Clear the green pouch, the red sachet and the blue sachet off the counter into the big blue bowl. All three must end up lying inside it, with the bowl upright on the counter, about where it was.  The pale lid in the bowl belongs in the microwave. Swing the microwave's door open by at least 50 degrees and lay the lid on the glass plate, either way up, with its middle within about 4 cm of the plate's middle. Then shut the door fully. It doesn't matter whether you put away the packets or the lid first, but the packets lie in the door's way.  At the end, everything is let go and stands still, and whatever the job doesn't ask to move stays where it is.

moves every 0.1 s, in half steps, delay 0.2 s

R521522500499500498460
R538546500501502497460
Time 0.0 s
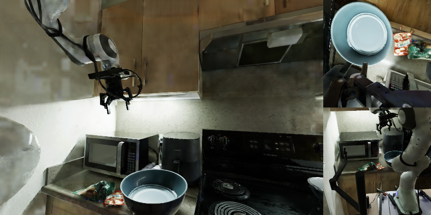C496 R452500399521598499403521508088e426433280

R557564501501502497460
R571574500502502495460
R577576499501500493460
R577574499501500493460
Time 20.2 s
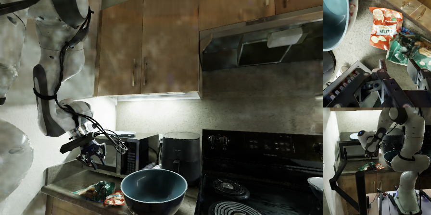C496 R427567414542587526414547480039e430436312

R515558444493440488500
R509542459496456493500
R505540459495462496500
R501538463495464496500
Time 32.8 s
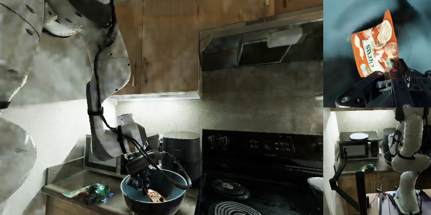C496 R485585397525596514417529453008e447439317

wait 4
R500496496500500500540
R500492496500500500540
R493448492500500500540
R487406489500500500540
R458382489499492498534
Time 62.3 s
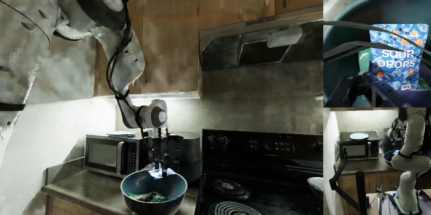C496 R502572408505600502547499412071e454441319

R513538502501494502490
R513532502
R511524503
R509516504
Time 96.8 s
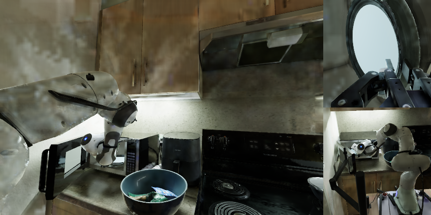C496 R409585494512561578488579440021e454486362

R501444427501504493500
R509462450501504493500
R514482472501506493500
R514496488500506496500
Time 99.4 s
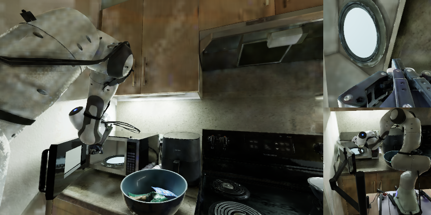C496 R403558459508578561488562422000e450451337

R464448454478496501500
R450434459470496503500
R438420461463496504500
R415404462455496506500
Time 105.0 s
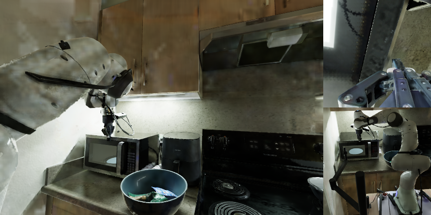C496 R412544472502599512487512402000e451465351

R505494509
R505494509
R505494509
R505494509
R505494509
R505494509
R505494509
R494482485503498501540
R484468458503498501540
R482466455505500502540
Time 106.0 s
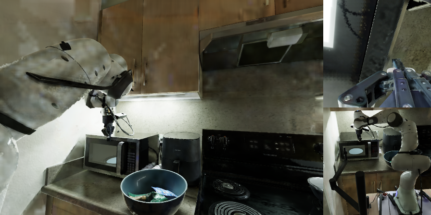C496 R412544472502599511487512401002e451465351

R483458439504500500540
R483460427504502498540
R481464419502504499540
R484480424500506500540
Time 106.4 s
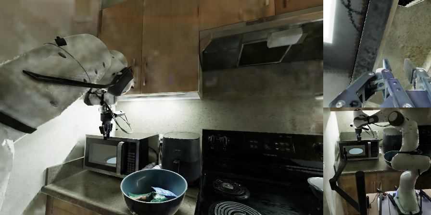C496 R409538468501599513490513401037e452461348

R485488426500506500540
R485494431498508501534
R486498432498508501526
R488498436498508501518
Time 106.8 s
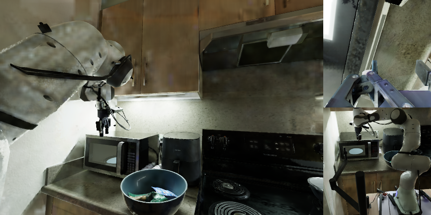C496 R407534463501599515491515401070e452456343

R488500440498508501509
R489500442498508501500
R490502444498508501500
R490502444498508501500
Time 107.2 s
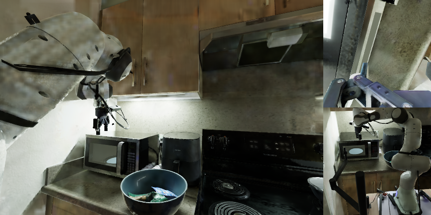C496 R405532460501599515491515401088e452453340

R492504447498508501500
R494508451496508502500
R495510457496508502500
R497512461496508502500
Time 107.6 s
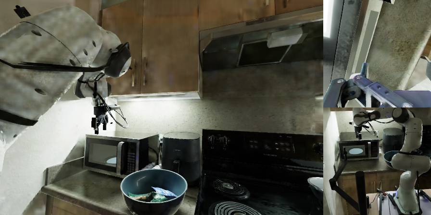C496 R405530457501599515492515401088e451451338

R496514463498508501500
R496512463498508501500
R497512465497506499500
R497514470496504497500
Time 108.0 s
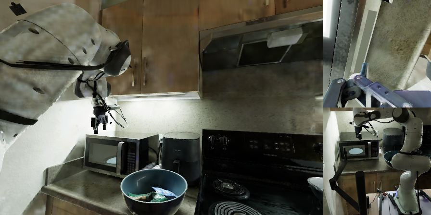C496 R404530456500599515489515402088e451450336

R497514477
R497512486
R497508495
hold
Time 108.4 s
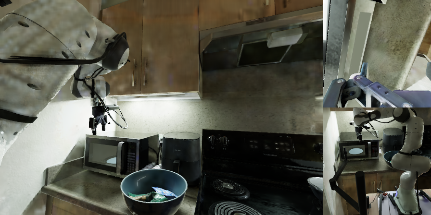C496 R404531452502599514488514402088e450448334

R500500504
R498498505
R498498505
R498498505
R498498505
R498498505
R498498505
R497500504
R497500504
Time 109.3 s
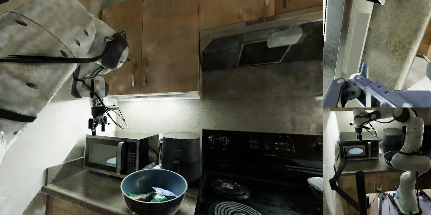C496 R404532452502599514487514402088e450448334

R496502502
R496502502
R496502502
R496502502
hold
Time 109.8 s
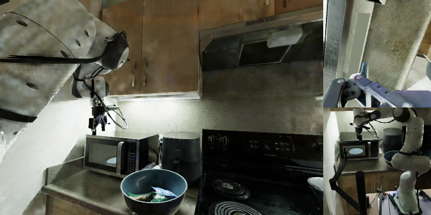C496 R404532452502599514487514402088e450448334

hold
hold
R504500498
R504500498
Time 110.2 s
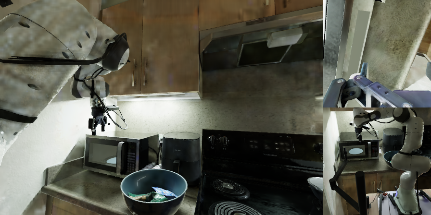C496 R403532452501599514488514402088e450449334

R505500497
R505500497
R504500498
R504500498
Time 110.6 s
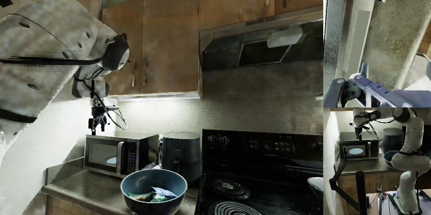C496 R404532452501599514488514402088e450449334

hold
hold
hold
hold
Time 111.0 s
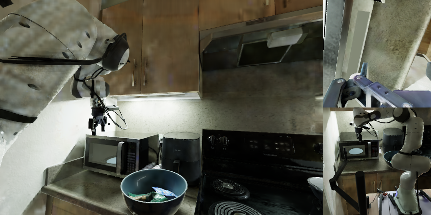C496 R404532452501599513488513402088e450449334

hold
hold
hold
hold
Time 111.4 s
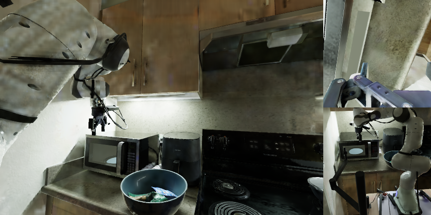C496 R404532452501599513488513402088e450449334

done
